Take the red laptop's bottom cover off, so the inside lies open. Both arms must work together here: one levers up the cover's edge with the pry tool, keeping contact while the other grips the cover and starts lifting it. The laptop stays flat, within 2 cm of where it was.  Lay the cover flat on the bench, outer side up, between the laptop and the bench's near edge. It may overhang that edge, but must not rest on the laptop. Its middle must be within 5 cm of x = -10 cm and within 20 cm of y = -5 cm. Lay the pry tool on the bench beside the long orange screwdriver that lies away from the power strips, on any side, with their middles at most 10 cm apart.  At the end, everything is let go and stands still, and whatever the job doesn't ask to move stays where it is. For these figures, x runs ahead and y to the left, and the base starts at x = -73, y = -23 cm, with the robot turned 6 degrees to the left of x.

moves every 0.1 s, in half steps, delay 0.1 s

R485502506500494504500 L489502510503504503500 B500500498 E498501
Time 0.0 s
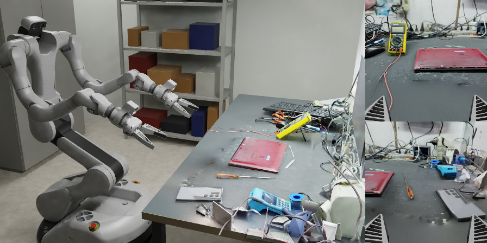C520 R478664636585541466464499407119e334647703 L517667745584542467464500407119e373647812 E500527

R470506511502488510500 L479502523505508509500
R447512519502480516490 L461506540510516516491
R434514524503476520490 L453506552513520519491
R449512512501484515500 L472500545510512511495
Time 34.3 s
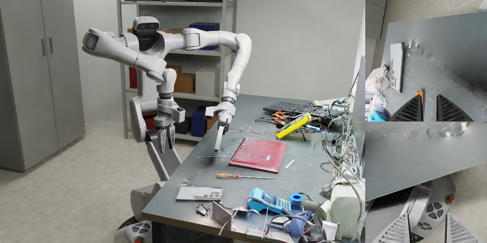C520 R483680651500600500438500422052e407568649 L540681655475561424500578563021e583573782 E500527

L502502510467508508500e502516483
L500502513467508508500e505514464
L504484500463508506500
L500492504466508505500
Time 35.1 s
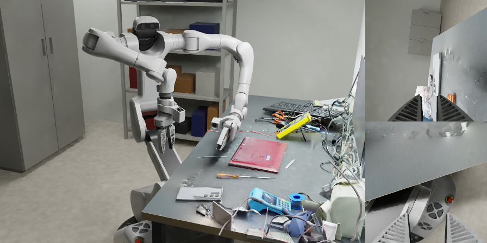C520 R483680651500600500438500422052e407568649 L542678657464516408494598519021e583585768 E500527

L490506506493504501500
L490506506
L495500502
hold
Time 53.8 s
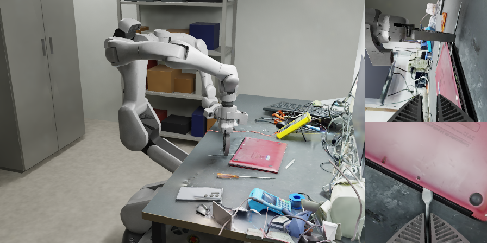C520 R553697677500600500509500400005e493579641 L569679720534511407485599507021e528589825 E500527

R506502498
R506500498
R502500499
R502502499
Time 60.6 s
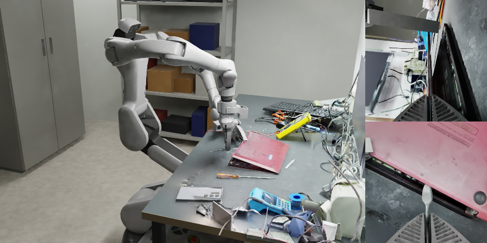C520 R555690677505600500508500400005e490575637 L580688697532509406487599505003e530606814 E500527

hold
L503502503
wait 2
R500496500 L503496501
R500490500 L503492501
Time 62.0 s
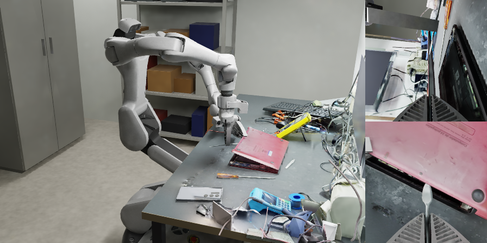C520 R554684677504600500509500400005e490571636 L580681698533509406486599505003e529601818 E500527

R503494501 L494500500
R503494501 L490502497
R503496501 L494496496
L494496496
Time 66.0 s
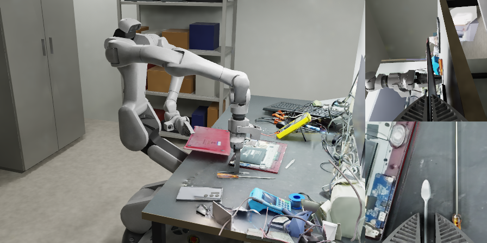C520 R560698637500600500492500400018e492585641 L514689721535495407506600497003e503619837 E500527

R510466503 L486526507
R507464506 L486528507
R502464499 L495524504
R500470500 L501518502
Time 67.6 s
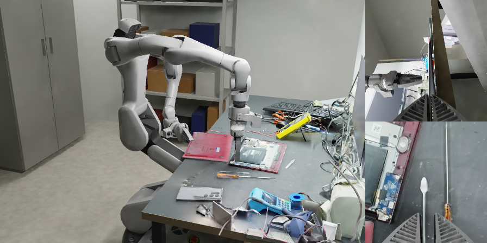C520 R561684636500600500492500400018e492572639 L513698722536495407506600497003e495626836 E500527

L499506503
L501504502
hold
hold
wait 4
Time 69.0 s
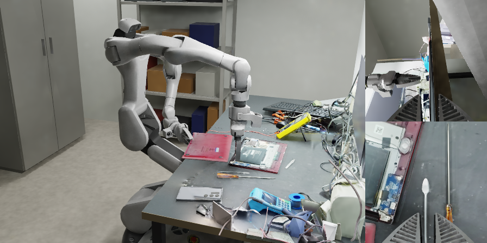C520 R561684637500600500492500400018e492572640 L513698723536495407507600498022e493626837 E500527

L462514548e425494538
L450522544501500508500
L459516532501500508500
L466512519500500506500
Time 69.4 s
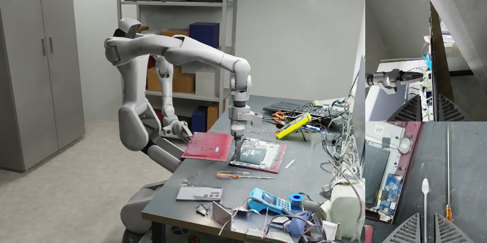C520 R561684637500600500492500400018e492572640 L511699731536495407507600498023e481624844 E500527

L485502512e471498508
L488502513
L482504515
L481502513
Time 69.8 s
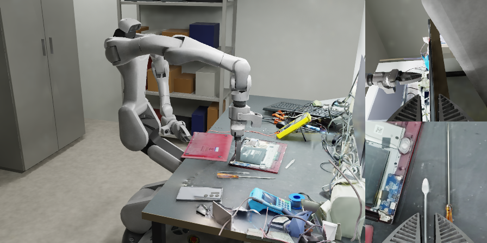C520 R561684637500600500492500400018e492572640 L509699734536496407507600498023e475624846 E500527

L483502513
L485502512
L487502511
L488500507
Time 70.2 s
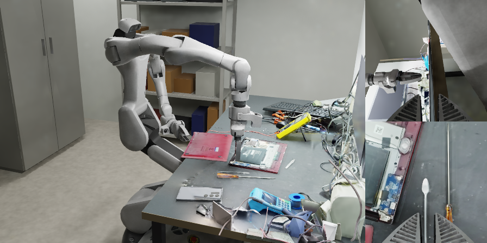C520 R561684637500600500492500400018e492572640 L508700737536496407507600498023e469624847 E500527

L492500501
L496498500
hold
hold
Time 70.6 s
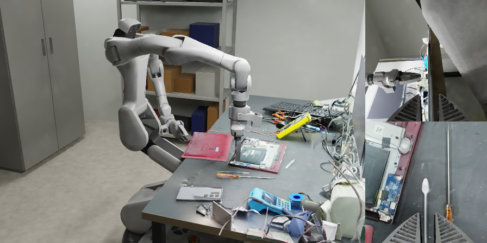C520 R561684637500600500492500400018e492572640 L507700738536496407506600498023e467624848 E500527

hold
hold
hold
hold
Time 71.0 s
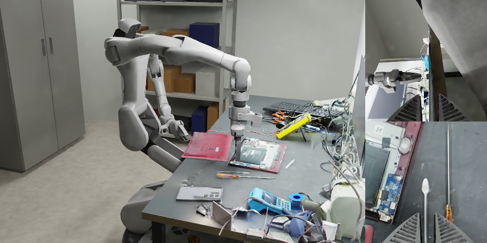C520 R561684637500600500492500400018e492572640 L506700738536496407506600498023e467624848 E500527

hold
hold
hold
hold
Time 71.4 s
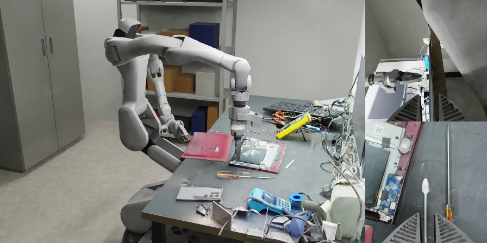C520 R561684637500600500492500400018e492572640 L506700737536496407506600498023e467624848 E500527

hold
hold
hold
hold
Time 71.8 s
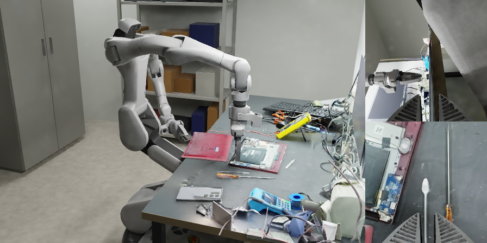C520 R561684637500600500492500400018e492572640 L506700737536496407506600498023e467624848 E500527

hold
hold
hold
hold
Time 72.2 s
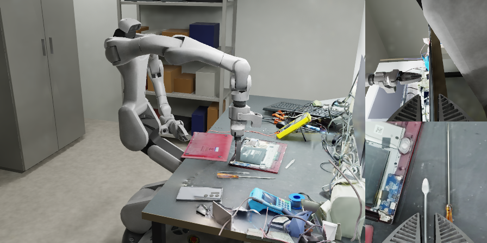C520 R561684637500600500492500400018e492572640 L506700737536496407506600498023e467624848 E500527

done
